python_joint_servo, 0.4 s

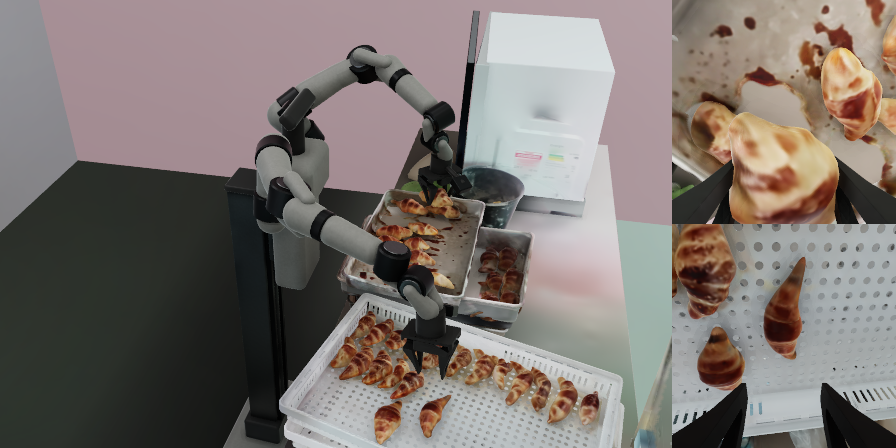R joints -91 62 -81 -52 4 -8 -75, 491 -541 330, 11 -17 -98, 97 -18 14, 46. L joints -121 29 -96 -87 106 74 -17, 409 83 337, 0 1 -100, -71 -71 0, 53. Torso joints 707. Base. Camera 565 -1493 1318, -22 79 -56, 96 27 0
right.servo_j([-1.581, 1.084, -1.417, -0.900, 0.063, -0.139, -1.306])
right.gripper.move(0.046)
left.servo_j([-2.106, 0.508, -1.682, -1.524, 1.847, 1.294, -0.296])
left.gripper.move(0.053)
torso.move(0.707)
base.move(0.000, 0.000, 0.000)

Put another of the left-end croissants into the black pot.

right.servo_j([-1.628, 1.134, -1.462, -1.025, 0.082, -0.199, -1.334])
right.gripper.move(0.047)
left.servo_j([-2.039, 0.614, -1.595, -1.580, 1.559, 1.319, -0.479])
left.gripper.move(0.052)
